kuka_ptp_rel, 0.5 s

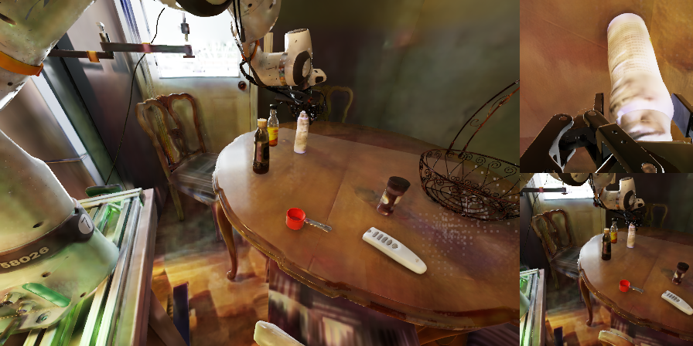R joints 14 50 16 -76 -22 148 11, 746 379 150, 34 17 -93, -47 88 -1, 65. Camera 255 -316 412, 31 78 -55, 93 -37 1

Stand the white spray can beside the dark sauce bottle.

PTP_REL {A1 -0.09, A2 0.10, A3 0.15, A4 0.20, A5 -0.29, A6 -0.33, A7 0.07}
GRIP(14.5)
